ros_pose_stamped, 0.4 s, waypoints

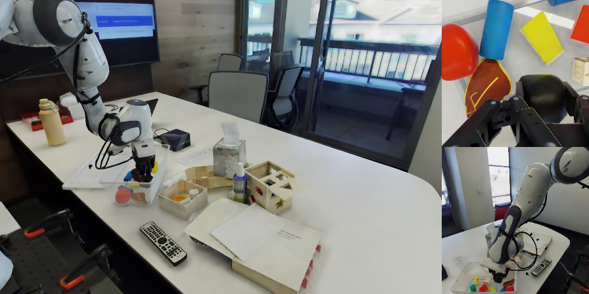R 562 239 51, 3 14 -99, 93 36 8, 46. Camera 41 -599 649, 69 58 -43, 64 -77 -1
pose: {position: {x: 0.5620, y: 0.2395, z: 0.0509}, orientation: {x: -0.562, y: -0.824, z: -0.066, w: 0.024}}
gripper: {position: 0.0457}

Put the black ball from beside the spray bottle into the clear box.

pose: {position: {x: 0.5671, y: 0.2374, z: 0.0353}, orientation: {x: -0.548, y: -0.833, z: -0.072, w: 0.009}}
gripper: {position: 0.0053}
